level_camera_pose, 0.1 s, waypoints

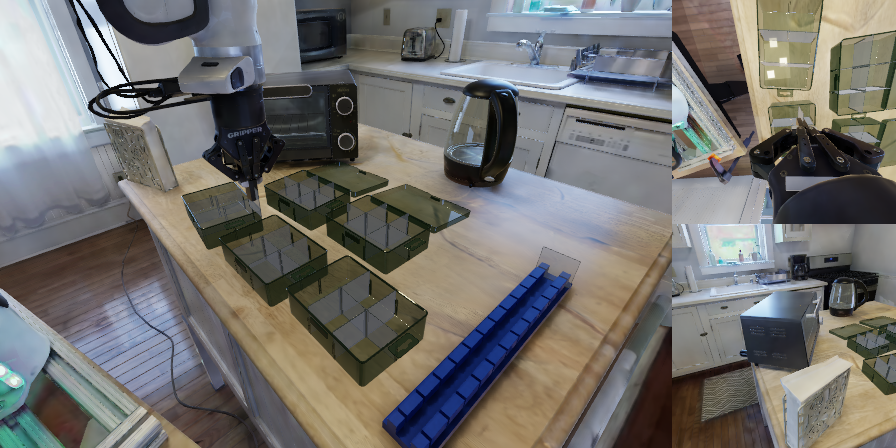R -149 264 515, -2 100 -2, 81 3 58, 2. Camera 384, -2 54 84, 100 4 0
R463566379498600498581503558002

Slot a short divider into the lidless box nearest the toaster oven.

R456566388500600499580501559000
